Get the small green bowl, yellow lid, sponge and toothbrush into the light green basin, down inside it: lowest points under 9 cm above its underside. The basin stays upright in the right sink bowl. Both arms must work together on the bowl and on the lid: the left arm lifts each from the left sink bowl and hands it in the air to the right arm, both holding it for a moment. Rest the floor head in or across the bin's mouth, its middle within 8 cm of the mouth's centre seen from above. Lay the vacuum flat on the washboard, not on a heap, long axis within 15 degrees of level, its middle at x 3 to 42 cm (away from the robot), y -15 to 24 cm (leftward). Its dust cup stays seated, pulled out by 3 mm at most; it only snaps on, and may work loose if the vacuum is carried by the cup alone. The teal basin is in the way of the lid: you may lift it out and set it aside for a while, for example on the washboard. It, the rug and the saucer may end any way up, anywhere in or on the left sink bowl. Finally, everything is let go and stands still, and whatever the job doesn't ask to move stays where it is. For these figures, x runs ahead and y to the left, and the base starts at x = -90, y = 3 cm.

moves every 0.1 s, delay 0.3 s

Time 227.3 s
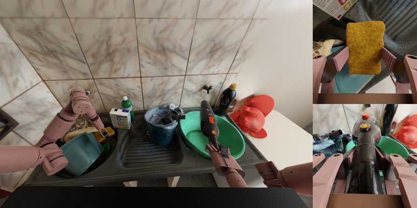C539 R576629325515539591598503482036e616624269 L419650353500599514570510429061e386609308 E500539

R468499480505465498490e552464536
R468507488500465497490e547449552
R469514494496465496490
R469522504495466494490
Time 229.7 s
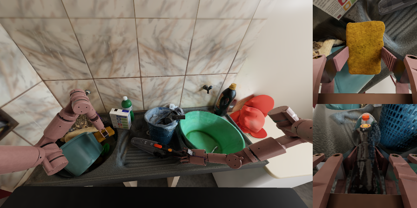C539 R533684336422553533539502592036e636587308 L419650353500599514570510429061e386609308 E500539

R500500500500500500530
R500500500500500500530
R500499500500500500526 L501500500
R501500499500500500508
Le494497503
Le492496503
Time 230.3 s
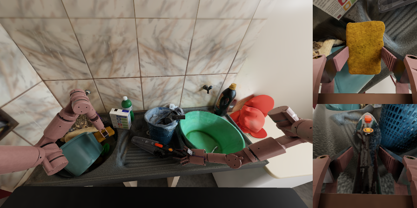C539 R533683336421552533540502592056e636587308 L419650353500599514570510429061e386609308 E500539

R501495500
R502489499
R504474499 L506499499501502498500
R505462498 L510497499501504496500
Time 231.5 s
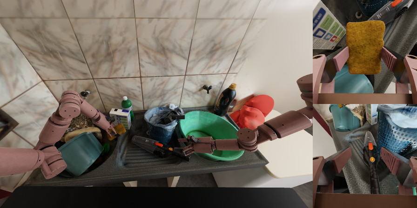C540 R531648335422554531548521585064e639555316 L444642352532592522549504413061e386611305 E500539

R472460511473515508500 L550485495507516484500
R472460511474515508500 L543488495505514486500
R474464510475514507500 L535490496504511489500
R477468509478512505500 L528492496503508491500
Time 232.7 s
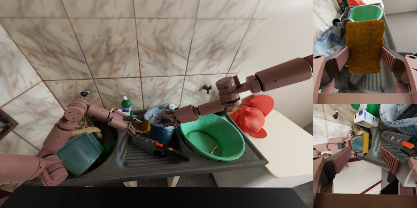C540 R505612344420556520558581504064e613516314 L484630349576564513507511401061e389616299 E500539

hold
hold
hold
hold
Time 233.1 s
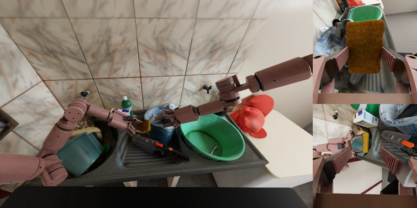C540 R506612344420556520558581503064e613515314 L484630348576563513507511401061e388616299 E500539

R499507501e497506499 L500507500e500508500
R500514501e498513499 L500514500e500515500
R500518500e499517500 L501518500e500518499
R500518500e499517500 L500518500e500518499
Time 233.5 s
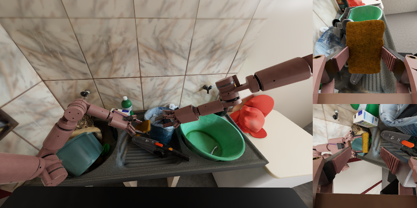C540 R506613344420556520558581503064e613516314 L484630348576563512507511401061e388617299 E500539

R500518500e499517500 L500518499e500518499
R500518501e499517500 L500518500e500518499
R500517501e500517498 L500517500e500520502
R500518500e500519498 L500518500e500521502
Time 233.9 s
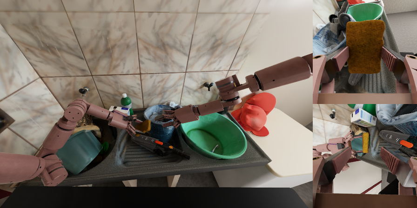C540 R503611345420556519558581505064e611513317 L482628349576563514509511401061e387614297 E500539

R500518500e500518499 L500518500e499520500
R500518500e500518500 L500518500e499518500
R500512500e500512500 L500512500e499512500
R500506500e499505500 L500506500e500506499
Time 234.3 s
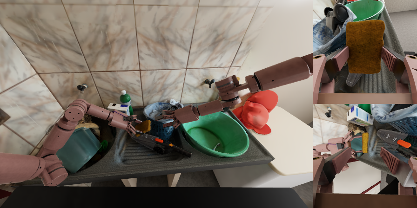C539 R510612349420557518558581504064e617514321 L488629353576563514509511401061e394615302 E500539

R500503500e499502499 L500503500e500504500
R500503501e500503499 L500503500e500504500
R500503501e500503498 L500503500e499505501
R500503500e500503498 L500503500e499506501
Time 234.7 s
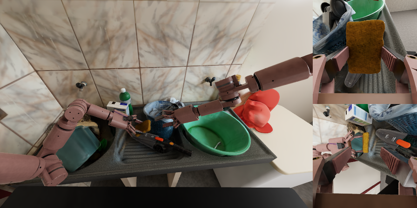C539 R505609347420556519558581504064e613511319 L484626351576563514509511401061e389612300 E500539

R500503500e500503497 L500503499e500506502
R500503501e500503499 L500504500e500506500
R500502500e500502499 L500503500e500504500
R500503500e500503499 L500503500e499504501
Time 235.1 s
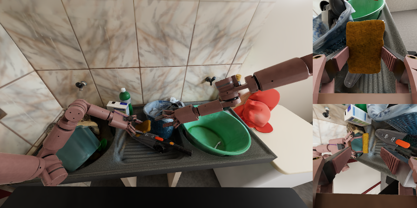C539 R505609347420556519558581504064e613511319 L484627351576563514509511401061e389612300 E500539

R500503500e500503498 L500503500e499505501
R500503501e500503498 L500503500e500506501
R500503501e500503497 L500503500e500506502
R500503500e501504499 L500504500e499505500
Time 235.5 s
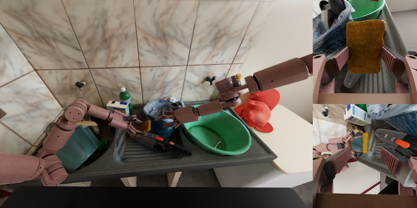C539 R505609347420556519558581504064e613511319 L484626351576563514509511401061e389612300 E500539

R500503500e500503499 L500503500e499504500
R500503500e500503499 L500503500e500505501
R500503500e500503498 L499503500e500505501
R500503500e500503498 L500503500e500506502
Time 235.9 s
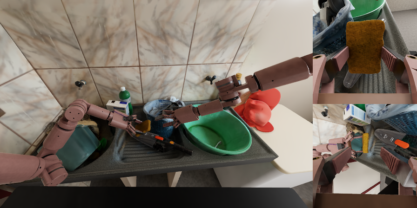C539 R506611345420556519558581505064e613513317 L485628349576563514509511401061e390614297 E500539

R500503501e500503497 L500503500e500506502
R500501501e500502499 L500503500e499504500
Re500500499 Le499502500
Re500501499 Le500501500
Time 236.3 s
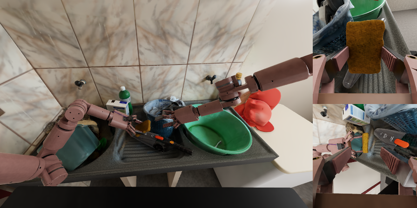C539 R506611345420557519558581504064e613513317 L485629349576563514509511401061e390614297 E500539

Re500501500 Le500501500
Re500501500 Le500501500
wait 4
R495504501500500500488
R491507502500499500488
R483512504500499499492
R476517505
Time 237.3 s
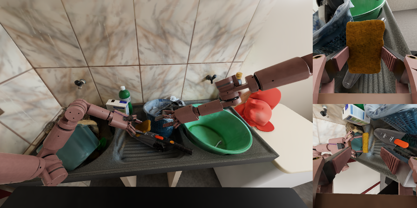C539 R506611345420557518558581504062e612513317 L485628349576563514509511401061e390614297 E500539

R474519504
R475518504
R478516504
R482514503
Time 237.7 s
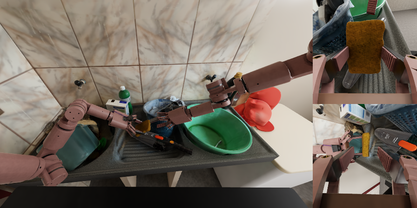C539 R498616347420557518559581505052e605517320 L485628349576563514509511401061e390614297 E500539

R487510502
R492507501
R496504500
hold
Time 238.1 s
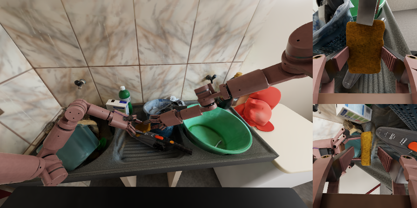C539 R490622348420557518559581505052e597523322 L485628349576563514509511401061e390614297 E500539

hold
hold
R500500500500500500460
R500500500500500500460
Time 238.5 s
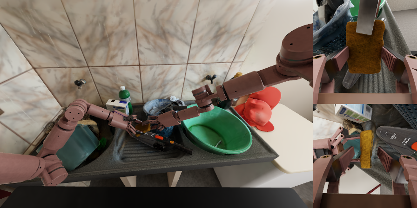C539 R488623349420557518559581505052e595525322 L485628349576563514509511401061e390614297 E500539

R500500501500500500471
R500501500500500500491
hold
hold
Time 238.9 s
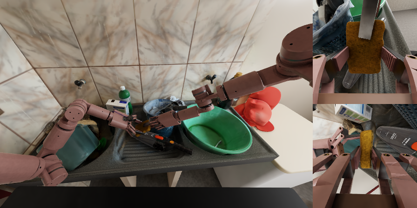C539 R488623349420557518559581505019e595525322 L485628349576563514509511401061e390614297 E500539

R500500500500500500495
R500500500500500500505
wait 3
L500500500500500500520
L500500500500500500520
L500500500500500500515
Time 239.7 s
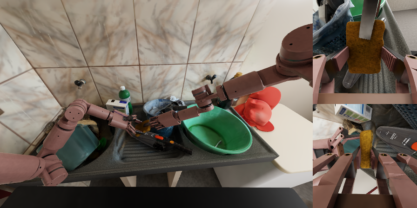C539 R488623349420557518559581505017e595525322 L484628349576563514509511401061e390614297 E500539

hold
L495497499
R501501500 L490493498
R506497499 L476489500498493502500
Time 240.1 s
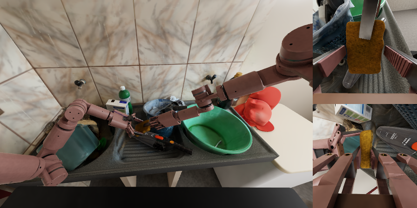C539 R488623349420557518559581505017e595525322 L484628349576563514509511401080e390614297 E500539

R510493498 L465487502496487503500
R524485496502499498500 L464494505495481505500
R535480494503497496500 L467503508493477506500
R547478495506493491500 L467509509492474507500
